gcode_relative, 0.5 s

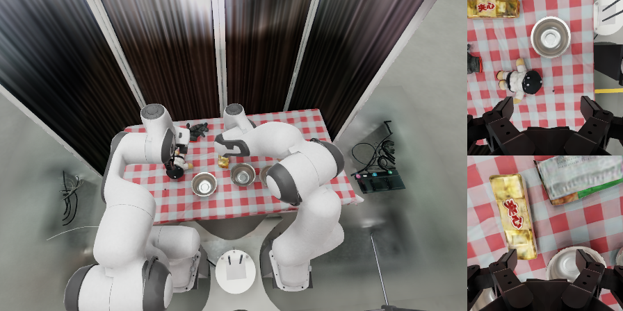R 481 2 137, 0 0 -100, -21 -98 0, 76. L 340 250 326, 4 2 -100, -100 2 -4, 85. Camera -151 5 1264, 47 0 -88, -1 -100 0

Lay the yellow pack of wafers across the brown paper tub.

T1 G91 G1 X22.6 Y38.6 Z-30.5 A-0.4 B0.2 C8.6 S75.8
